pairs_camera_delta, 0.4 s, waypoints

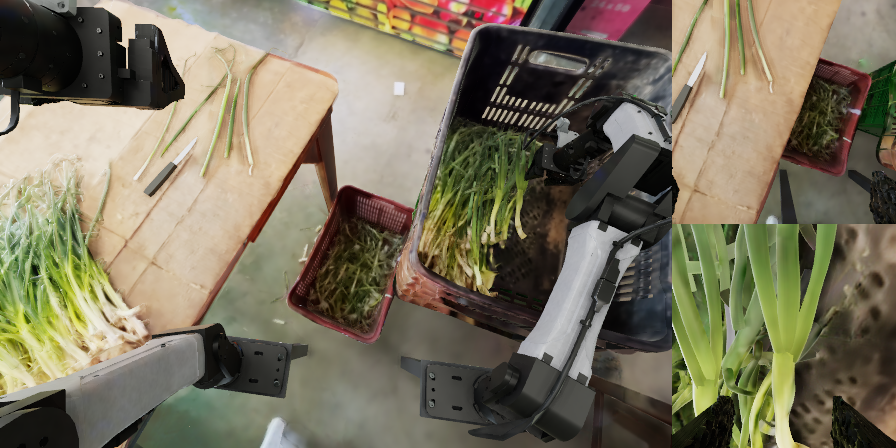R 500 -113 784, -8 29 95, 96 29 -1, 49. L -211 -144 331, 11 -14 98, 99 8 -10, 94. Camera 615, -5 -35 -94

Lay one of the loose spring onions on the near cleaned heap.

R: position x=+0 y=+24 z=+63 rotation rx=-1.3 ry=+4.4 rz=-1.4 grip=-1
